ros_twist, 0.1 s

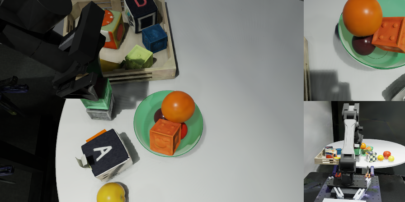R 538 1 125, 64 -10 -76, -16 -99 0, 49. Camera 645 -240 543, 2 43 -90, 100 -7 -1

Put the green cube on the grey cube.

twist: {linear: {x: -0.002, y: -0.002, z: 0.003}, angular: {x: 0.00, y: 0.00, z: 0.00}}
gripper: {position: 0.008}
